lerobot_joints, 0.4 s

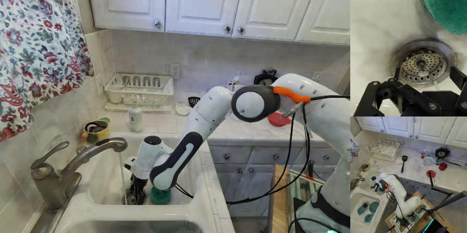R joints -7 70 19 -87 -22 165 -31, 683 174 -192, 17 22 -96, -79 61 0, 88. Camera 312 532 569, 39 -76 -51, -87 -49 6
{"j1.pos": -6.7, "j2.pos": 70.2, "j3.pos": 19.0, "j4.pos": -86.8, "j5.pos": -22.1, "j6.pos": 165.2, "j7.pos": -31.0, "grip.pos": 100}

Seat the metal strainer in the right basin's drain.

{"j1.pos": -7.9, "j2.pos": 66.5, "j3.pos": 19.5, "j4.pos": -90.6, "j5.pos": -22.2, "j6.pos": 165.1, "j7.pos": -30.5, "grip.pos": 80}
